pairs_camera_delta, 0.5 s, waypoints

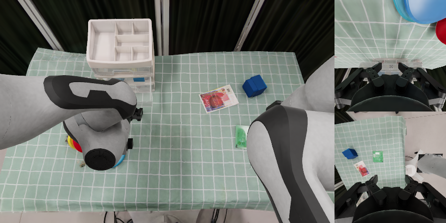R 241 77 546, -1 41 91, -10 91 -41, 85. L -157 -13 817, -1 -38 93, -100 1 -1, 56. Camera 834, 0 -38 -92

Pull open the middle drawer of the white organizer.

L: position x=+0 y=+15 z=-8 rotation rx=+0.2 ry=+0.1 rz=-0.1 grip=+1
